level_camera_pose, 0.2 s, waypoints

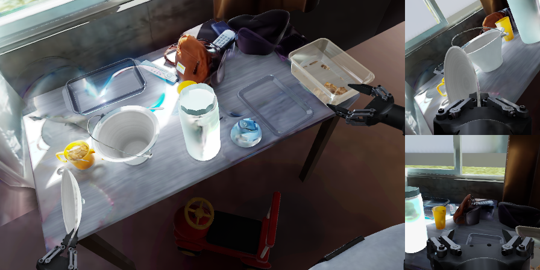R 306 607 513, -63 26 73, 75 -2 66, 90. L -384 745 223, 4 31 95, 87 45 -19, 6. Camera 857, -6 83 56, 100 8 0
R577652378437526573575498566090 L404686306504531595587545481006

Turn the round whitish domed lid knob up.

L404685304508524597593534484000
